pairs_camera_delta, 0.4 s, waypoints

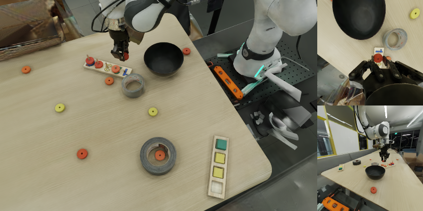R -141 -206 885, 0 46 89, -30 85 -44, 36. Camera 795, 0 -46 -89

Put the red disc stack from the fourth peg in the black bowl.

position x=+122 y=-12 z=+7 rotation rx=+0.1 ry=+0.6 rz=+0.4 grip=-36
